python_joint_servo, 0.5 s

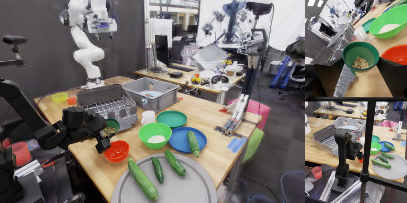R joints -4 96 16 56 -14 35, 369 17 115, 91 18 -38, -10 -78 -61, 69. Camera 124 -537 511, 62 65 -44, 70 -71 -6
arm.servo_j([-0.069, 1.671, 0.288, 0.978, -0.246, 0.618])
arm.gripper.move(0.069)

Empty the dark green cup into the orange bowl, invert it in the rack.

arm.servo_j([-0.092, 1.723, 0.236, 1.110, -0.207, 0.995])
arm.gripper.move(0.065)
